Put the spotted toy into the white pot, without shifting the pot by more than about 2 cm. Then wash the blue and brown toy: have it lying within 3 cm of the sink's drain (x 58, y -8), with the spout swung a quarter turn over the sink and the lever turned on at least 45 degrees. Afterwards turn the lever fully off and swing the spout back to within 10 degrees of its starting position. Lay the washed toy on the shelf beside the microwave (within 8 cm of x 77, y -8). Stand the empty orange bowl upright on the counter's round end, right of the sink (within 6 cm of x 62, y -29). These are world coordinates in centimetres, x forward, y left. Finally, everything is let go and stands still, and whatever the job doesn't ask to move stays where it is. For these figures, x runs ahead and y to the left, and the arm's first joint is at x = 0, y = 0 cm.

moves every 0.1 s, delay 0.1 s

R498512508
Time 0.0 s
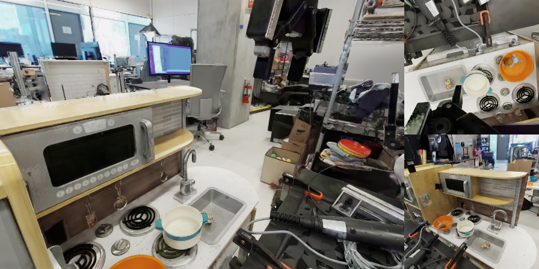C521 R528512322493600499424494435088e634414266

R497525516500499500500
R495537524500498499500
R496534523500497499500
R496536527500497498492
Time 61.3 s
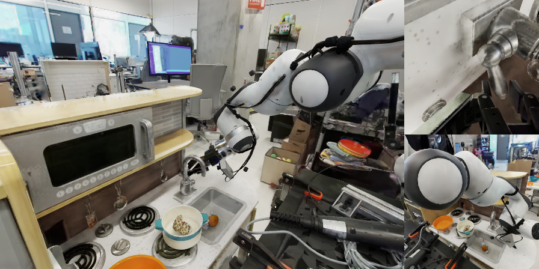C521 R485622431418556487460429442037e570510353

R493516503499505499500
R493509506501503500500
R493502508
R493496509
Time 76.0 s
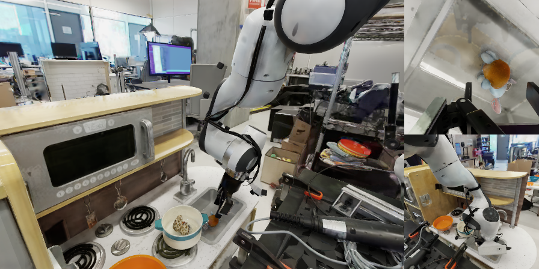C521 R519638396469595500500499400067e547482335

R503499498
R501498498
R500498499
R500497499
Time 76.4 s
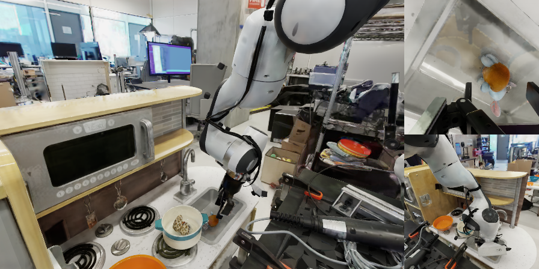C521 R520638396470595500500500400067e547482335

R500497499
R500497499
R499497499
R499497500
R499497500
R499498499
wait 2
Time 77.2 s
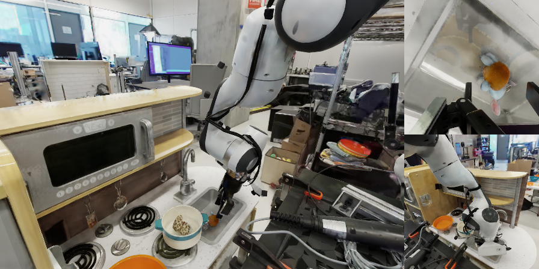C521 R520638396470595500500500400067e548481335

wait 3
R499505500500501500500
R499510500500503499500
R496517500
R495525502
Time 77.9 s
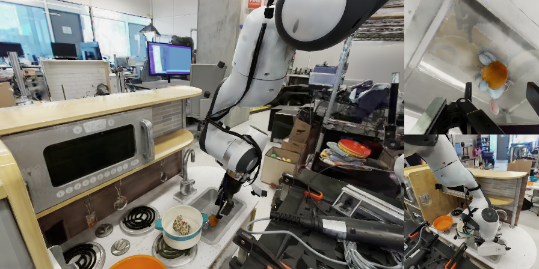C521 R520638395469595500500499400067e547482335

R494530503
R493533506
R493531507
R494527508
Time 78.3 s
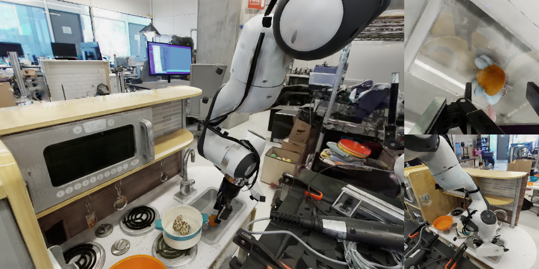C521 R519643394470595499500499400067e547485335

R495522509
R495518509
R496514508501503500460
R497512508500503500460
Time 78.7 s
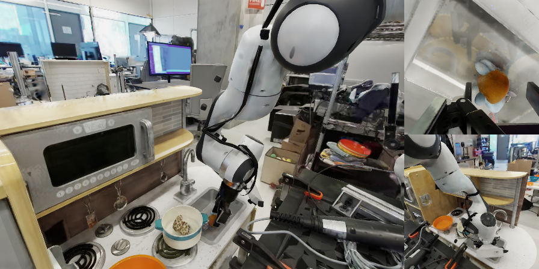C521 R518646394470595499500499400065e547489335

R498511507500503499460
R498511507500502499460
R499511506500502499460
R500511506501501499464
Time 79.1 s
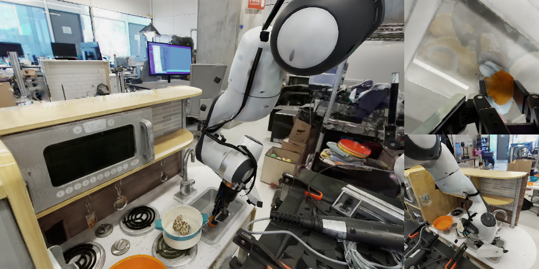C521 R517646395469595499498499400033e547490335

R501509504501501499472
R502507504501500499474
R503507502500500499474
R504507501500500499474
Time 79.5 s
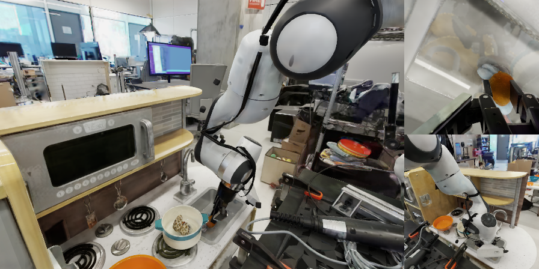C521 R516647396469595500497499400027e547491335

R504507501
R504507500
R504506500
R504506500
R504488500
R504470500
R504452499
R504435497
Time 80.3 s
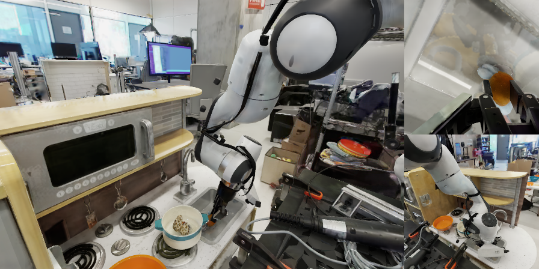C521 R517645398469595501497500400027e547488335

R502423492
R502418488
R504436483
R506456480497499500490
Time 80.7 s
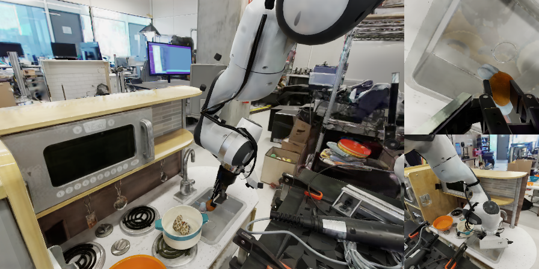C521 R515630401470595503496503400027e547478333

R508475479496499500490
R509487481496499499490
R508490483496498499490
R505490485497498500490
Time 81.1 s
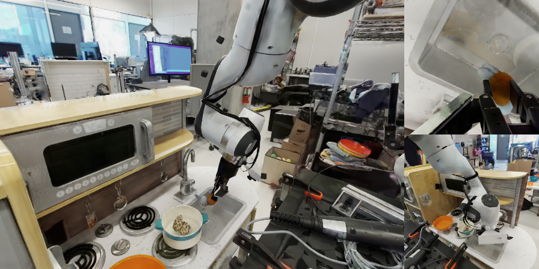C521 R516624399470595503496502400026e547471331

R502489488
R501490492
R501493495
R502497498
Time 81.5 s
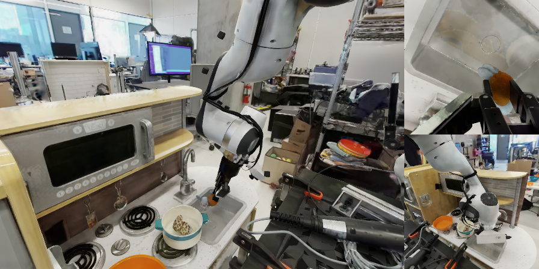C521 R517621396470595501497500400026e548468330

hold
R501503501
R500503502
R499503502
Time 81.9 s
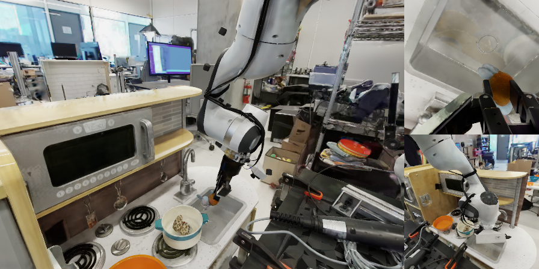C521 R517620395470595500497499400026e548467330

R499503502
R499503502
R499503502
R499503502
R499503502
R499503502
R499503502
R499503502
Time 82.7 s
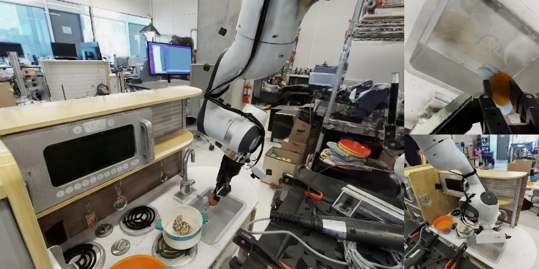C521 R517620395470595500498499400026e548467330

R499502502
R499501502
hold
hold
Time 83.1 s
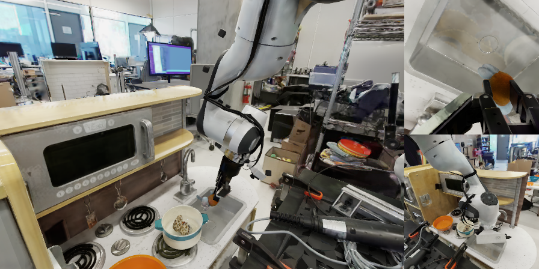C521 R517621396470595500498499400026e548467330

hold
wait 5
R498479500501504504490
R497458501502508509490
R496437502503511513490
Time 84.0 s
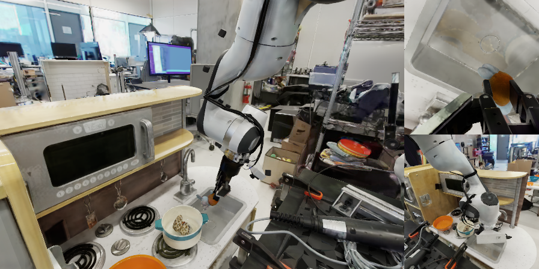C521 R517620396469595501496500400026e548466330

R497421500504512515490
R498413497504512516490
R499411493504512517490
R498413490504512517490
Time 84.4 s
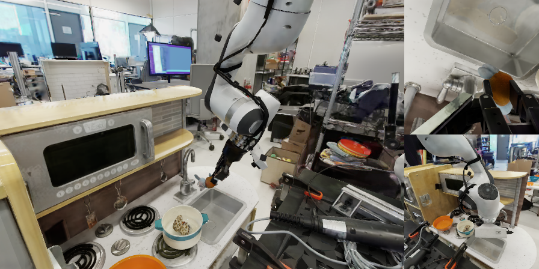C521 R514600401455589511482504402026e555452328

R497416489504511517490
R491420492503511517490
R485423496503512518490
R475429502504512518490
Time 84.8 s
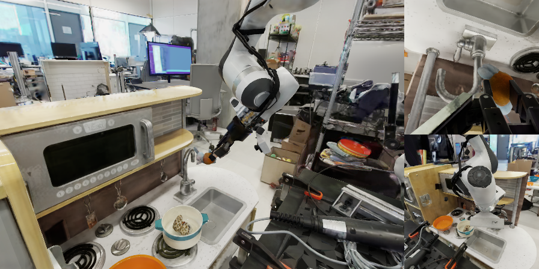C521 R511581403445581521471505405026e562439325

R468435507504513519490
R461444511504512519490
R456451515504512518490
R456476517503508512490
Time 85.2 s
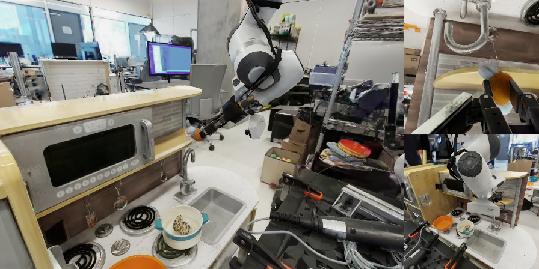C521 R500560408434566534455501411026e568432321

R459498516502504507490
R466514513
R471525512
R475527511
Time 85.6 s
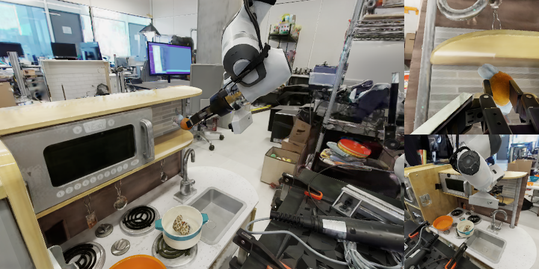C521 R490558413430561538453500412026e565434322

R478523510
R480518509
R486512506
R488510504
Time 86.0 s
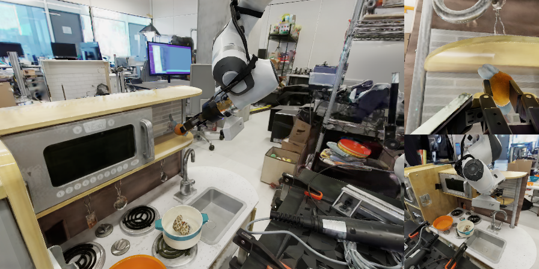C521 R485563415430561537454501411026e561440324

R490508503
R490508503
R489509503
R491508502
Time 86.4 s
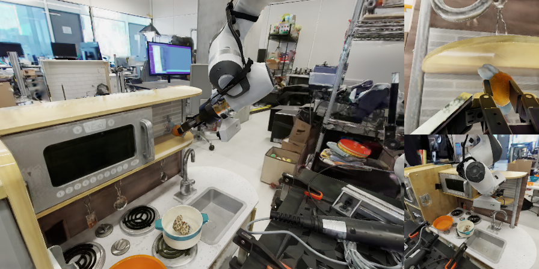C521 R483565417430561537454501411026e559442325

R491508501
R492508501
R494507500498502499525
R495506500498502499525
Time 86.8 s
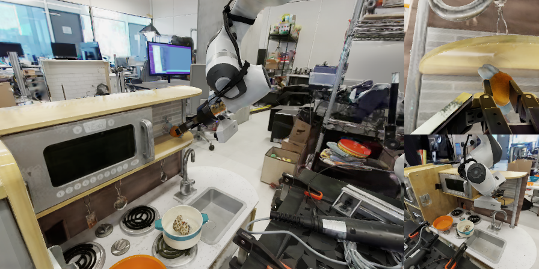C521 R481566417430561537454501411026e558444326

R497505499498502499525
R498504499498502499517
R498504498498502499509
R498504498
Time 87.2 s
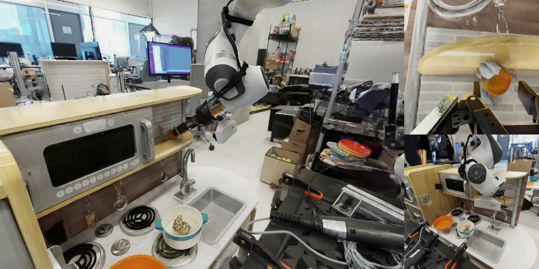C521 R481566418430561537453501411050e558445326

R498503498
R499503498
R499501499
hold
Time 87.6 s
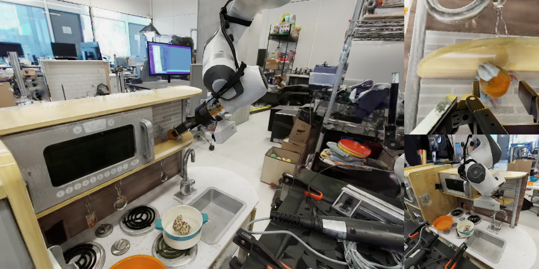C521 R480567417431562537452500412050e557445326

hold
hold
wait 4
R517486491
R533472482
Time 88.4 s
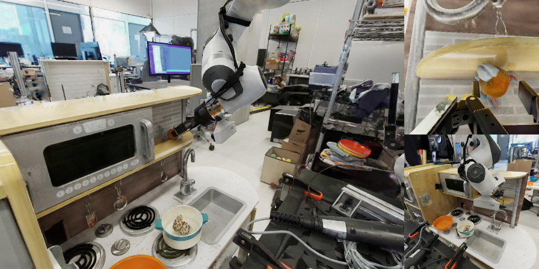C521 R480567417431562538452500412050e558445325

R547458473
R556445464
R544452467
R528474459497498499500
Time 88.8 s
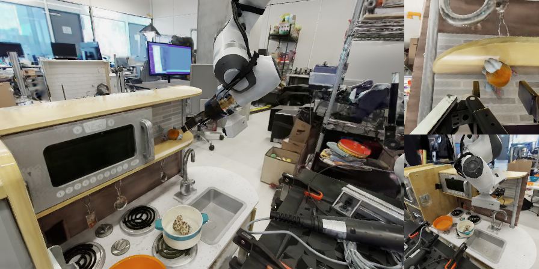C521 R490560415433563539450500414050e562437322

R512498452493498496500
R502517446489499493500
R498518455490499494500
R496520457489500494492
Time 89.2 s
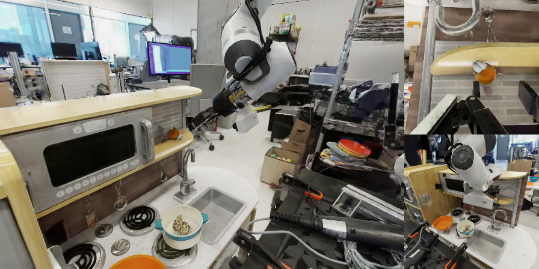C521 R495558405436568535449497414050e567430318

R497521460488501493492
R498525458486502492493
R499521467489501494500
R498523466489502494500
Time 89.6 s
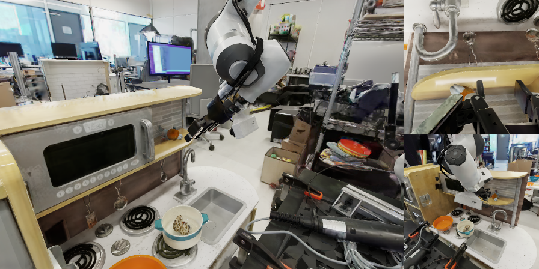C521 R492565392442577527447490416042e565431317

R499526465488502493500
R499529460487502492500
R499523468490502493500
R499524466489502493492
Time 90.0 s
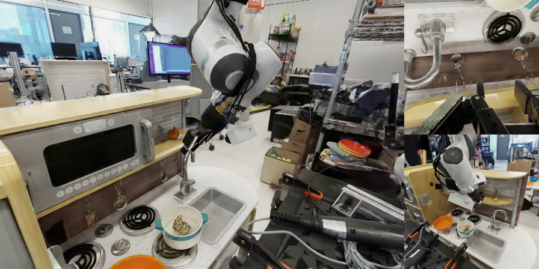C521 R491571384448583521445486418042e563433317

R499525465488502493492
R499528460486503492494
R501523467489502494500
R501524465489502493500
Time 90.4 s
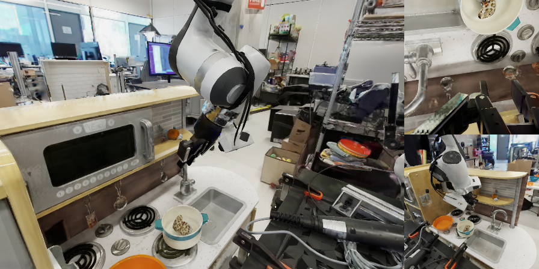C521 R489578374455589512441481422033e561436317

R501525463488502493500
R500527458486503492500
R501522463488502493500
R500523459488502493500
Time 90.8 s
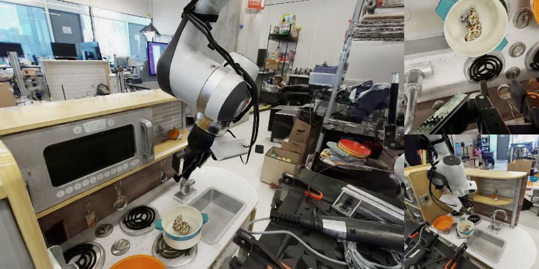C521 R488584367461592505438478425034e558438317

R500525458487502493500
R500527455485502492500
R502522464488501493500
R502523463488501493500
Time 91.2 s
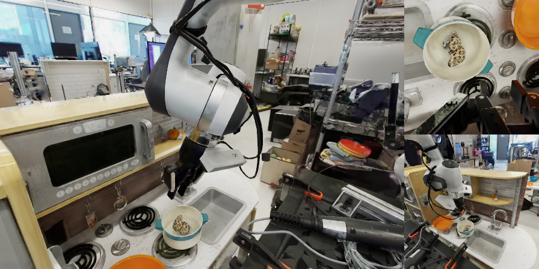C521 R486591355468595495434474430034e554441313

R500525462487501492500
R498528457485502492500
R498523467488501493500
R498524465487502493500
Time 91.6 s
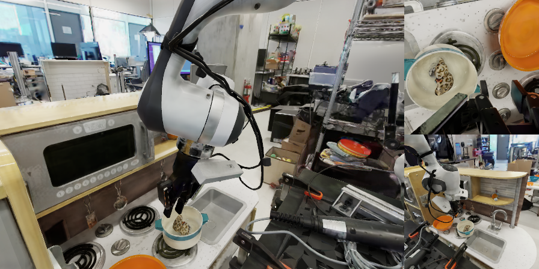C521 R485598345474596486431472434034e550444310

R497524465487502492500
R497524464486502492500
R498522467488501493500
R500523476491501495500
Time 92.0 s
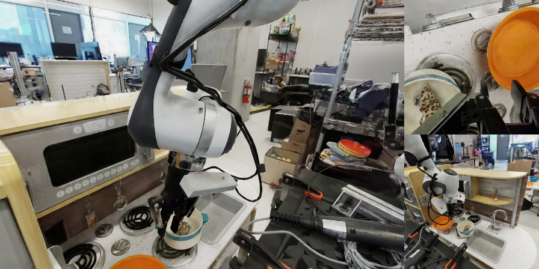C521 R483603337479595479428470438034e546448308

R502523485493500497500
R504522491495500498500
R503519493495500498500
R502516493495500499500
